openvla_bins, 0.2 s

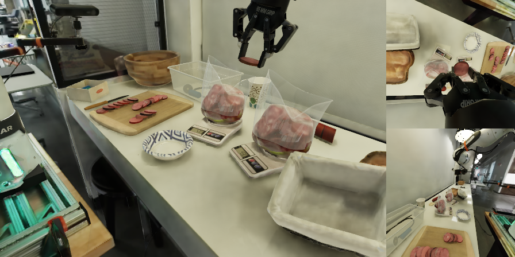R 133 -158 564, -16 80 58, -76 -48 44, 48. Camera 416, -3 -88 -47

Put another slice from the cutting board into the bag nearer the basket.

167 127 127 128 128 128 22
